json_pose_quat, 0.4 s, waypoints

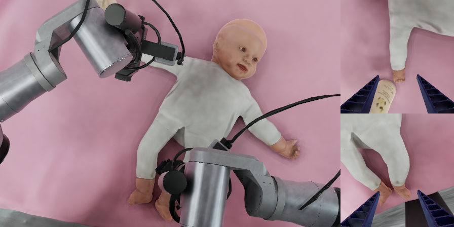R 190 -24 103, 4 8 -100, -49 -86 -9, 76. L 472 130 101, 24 -19 -95, -97 4 -26, 75. Camera 191 2 1034, 16 3 -99, 20 -98 0
{"right": {"position": [0.190, -0.024, 0.103], "rotation": [0.043, -0.965, 0.257, -0.010], "gripper": 0.076}, "left": {"position": [0.472, 0.130, 0.101], "rotation": [0.026, -0.675, 0.722, -0.153], "gripper": 0.075}}

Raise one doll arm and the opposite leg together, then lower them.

{"right": {"position": [0.191, -0.019, 0.030], "rotation": [0.042, -0.966, 0.256, -0.010]}, "left": {"position": [0.488, 0.123, 0.030], "rotation": [0.026, -0.674, 0.723, -0.154], "gripper": 0.074}}
